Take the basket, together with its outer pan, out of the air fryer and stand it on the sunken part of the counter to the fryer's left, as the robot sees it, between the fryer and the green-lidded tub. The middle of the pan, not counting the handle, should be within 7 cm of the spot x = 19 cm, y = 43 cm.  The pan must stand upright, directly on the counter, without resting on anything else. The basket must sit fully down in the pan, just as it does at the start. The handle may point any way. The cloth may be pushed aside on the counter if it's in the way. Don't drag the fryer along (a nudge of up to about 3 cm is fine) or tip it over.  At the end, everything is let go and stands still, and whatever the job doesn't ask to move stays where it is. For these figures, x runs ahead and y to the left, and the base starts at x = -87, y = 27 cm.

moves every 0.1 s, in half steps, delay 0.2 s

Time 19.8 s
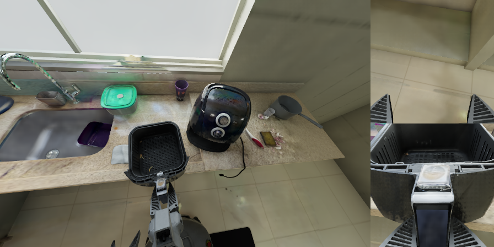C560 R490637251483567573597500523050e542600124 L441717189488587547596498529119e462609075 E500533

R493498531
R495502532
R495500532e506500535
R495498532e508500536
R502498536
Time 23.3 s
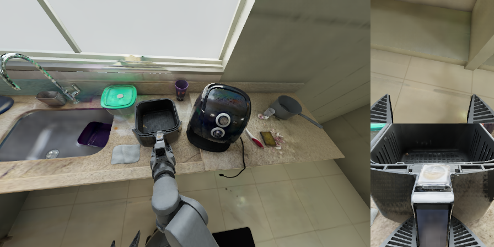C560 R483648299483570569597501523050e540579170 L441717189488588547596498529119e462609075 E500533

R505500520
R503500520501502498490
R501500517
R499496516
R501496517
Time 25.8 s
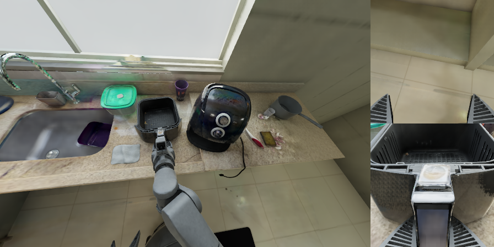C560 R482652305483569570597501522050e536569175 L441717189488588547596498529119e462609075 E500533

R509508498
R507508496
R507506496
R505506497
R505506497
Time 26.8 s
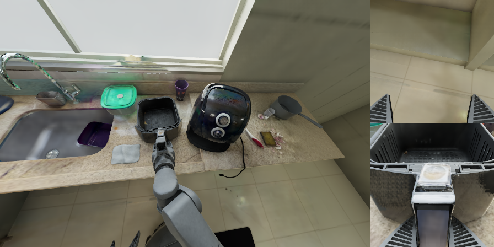C560 R483652305484570570597500523050e536569175 L441717189488587547596498529119e462609075 E500533

R499502498500500500532
R491492502501500502507
R496498501
hold
R495496503
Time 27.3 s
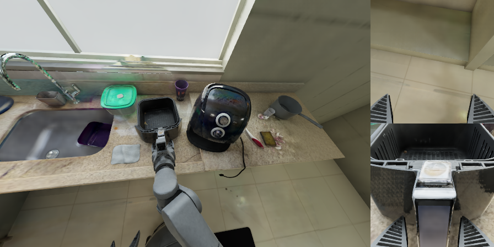C560 R484654305484570569597500522083e536569175 L441717189488587547596498529119e462609075 E500533

R496496501
hold
hold
R503508497
R503506497
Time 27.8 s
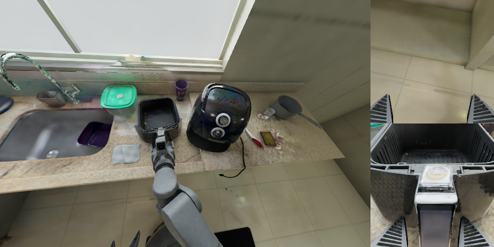C560 R483652305484570570597500523083e536569175 L441717189488587547596498529119e462609075 E500533

hold
hold
hold
Re500500500
R501496498e504508499
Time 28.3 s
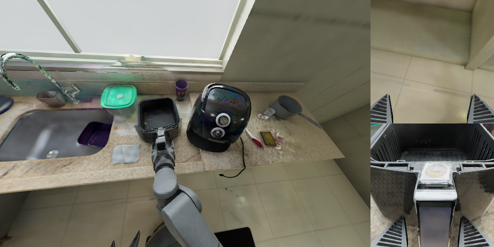C560 R483653305484570570597500522083e536569175 L441717189488587547596498529119e462609075 E500533

R499490496499502502500e510518495
R498484491e515530490
R500482485501504502500e521540485
R502478480e527548481
R504474472503502503500e530552477
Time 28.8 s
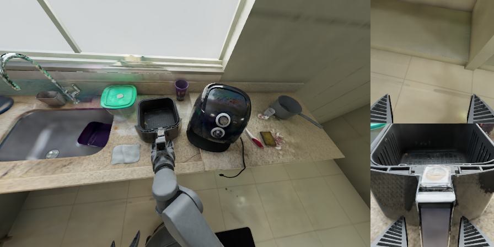C560 R483649303484570570598502520083e539574174 L441717189488587547596498529119e462609075 E500533

R508468465e531554472
R510468457502500501500e532552470
R511466455504498499500e534548470
R514462454506496500500e534546470
R514466452504496499500e532542470
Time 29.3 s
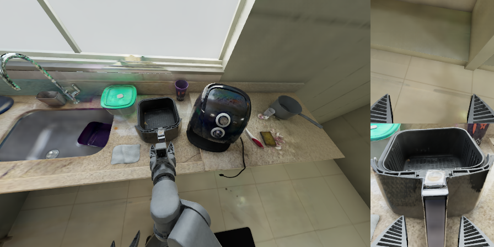C560 R484640295484567572598503519083e546585168 L441717189488587547596498529119e462609075 E500533

R515468455504496499500e527534472
R515470463505496497500e524528476
R513478469e518522482
R508486481e512512489
R502494492e506506493
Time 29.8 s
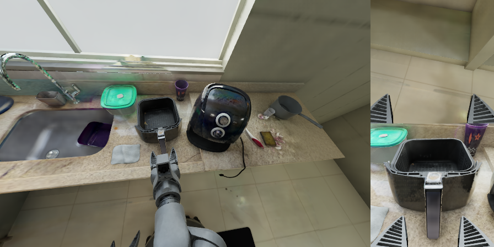C560 R488632285482565574597501523083e552593162 L441717189488587547596498529119e462609075 E500533

hold
hold
hold
hold
hold
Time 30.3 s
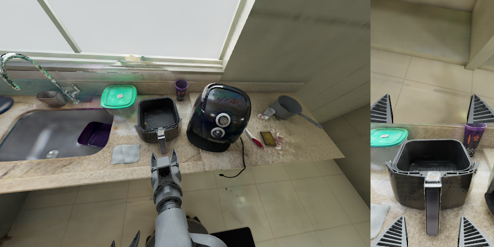C560 R488631284482565574597501523083e553593162 L441717189488587547596498529119e462609075 E500533

hold
hold
hold
hold
hold
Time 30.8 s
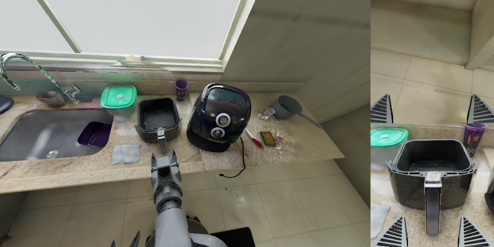C560 R488631284482565574597501523083e553593162 L441717189488587547596498529119e462609075 E500533

hold
hold
hold
hold
hold
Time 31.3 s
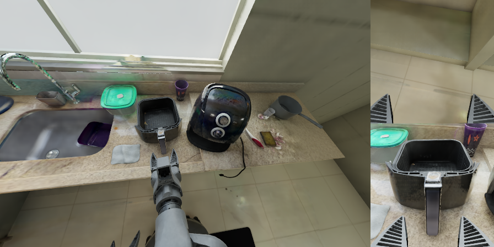C560 R488631284482565574597501523083e553593162 L441717189488587547596498529119e462609075 E500533

done
